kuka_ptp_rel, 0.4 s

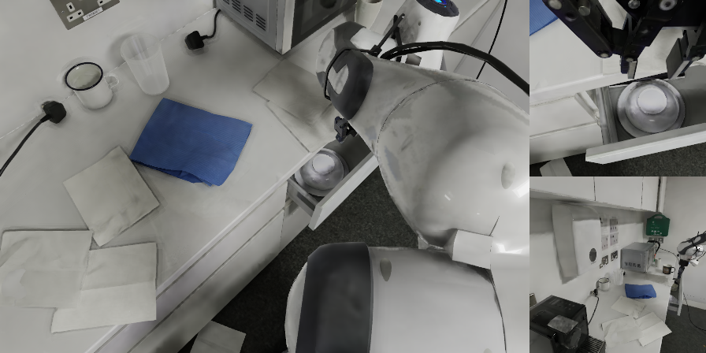R joints -23 12 -18 -114 16 123 -53, 474 -347 81, 9 14 -99, 8 -99 -13, 36. Camera 173 38 741, 40 -23 -89, -49 -87 0

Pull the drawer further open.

PTP_REL {A1 0.09, A2 2.07, A3 -0.38, A4 0.55, A5 -3.24, A6 2.90, A7 -2.56}
GRIP(36.6)
